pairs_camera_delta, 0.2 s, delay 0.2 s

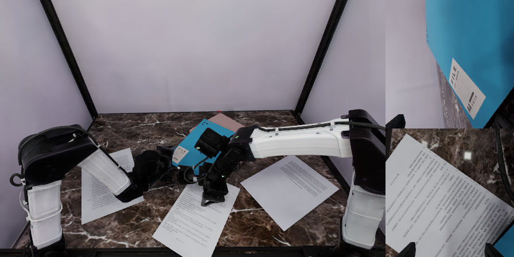R 34 209 640, -39 73 55, -9 -63 77, 72. L -84 116 793, 39 -31 87, -9 92 37, 91. Camera 657, -2 -77 -64

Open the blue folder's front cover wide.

R: position x=+0 y=+0 z=+0 rotation rx=-0.1 ry=+0.0 rz=+0.0 grip=+1 | L: position x=+0 y=+5 z=+4 rotation rx=-0.7 ry=-1.0 rz=+0.4 grip=-1
